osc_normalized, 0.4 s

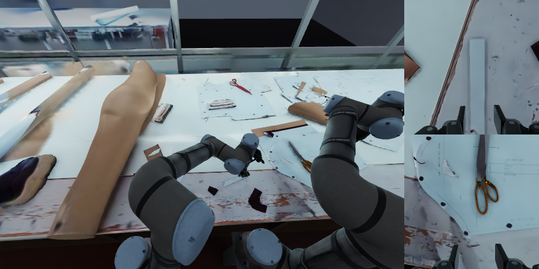R 372 -721 302, 0 0 -100, 21 -98 0, 45. L 367 -247 96, 0 -1 -100, -94 -35 0, 36. Camera -57 -1 961, 64 -4 -77, -6 -100 1

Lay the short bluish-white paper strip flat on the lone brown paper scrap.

[0.000, 0.000, 0.000, 0.000, 0.000, 0.000, -0.03, 0.003, 0.002, 0.004, 0.000, 0.000, 0.000, 0.18]
